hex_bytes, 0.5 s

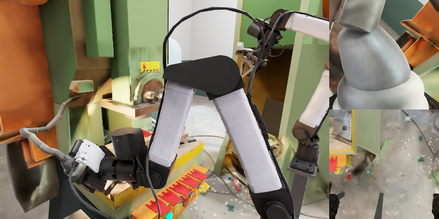R 364 74 867, -36 88 31, 67 1 74, 94. L -241 293 466, -93 18 31, 16 -56 81, 63. Camera 384, 0 26 96, 100 0 0

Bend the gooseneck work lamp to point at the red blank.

8008008008008008000007959AF84E95E8A4450824
